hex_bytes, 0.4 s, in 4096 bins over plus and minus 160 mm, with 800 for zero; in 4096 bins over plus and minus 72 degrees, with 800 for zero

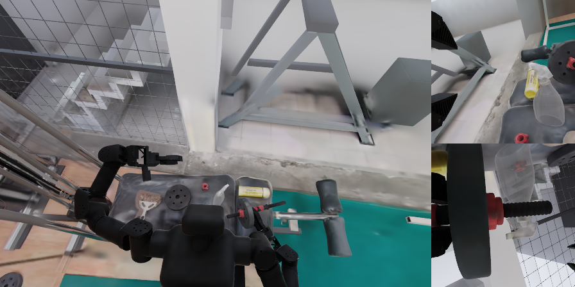R 233 1259 342, -46 -4 89, 24 -97 9, 31. L -184 1008 545, 83 50 26, -54 82 16, 62. Camera 1400, 1 84 55, 100 -2 0

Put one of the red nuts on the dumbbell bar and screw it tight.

80A4E479386F84B845D1D8008008008008008006DC
